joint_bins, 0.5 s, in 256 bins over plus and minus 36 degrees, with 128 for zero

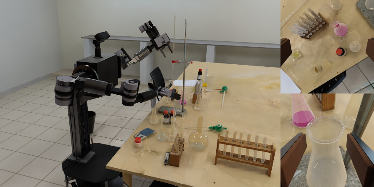R joints -11 105 2 -52 79 24 -1, 565 232 138, 34 83 -45, 93 -38 1, 41. L joints -41 42 -18 -115 -106 109 -31, 418 462 435, 54 0 -84, -53 -77 -35, 74. Camera 951 -1674 874, -32 88 -34, 94 35 0

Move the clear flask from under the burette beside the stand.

125 134 132 138 133 129 117 61 128 128 128 128 128 128 128 255
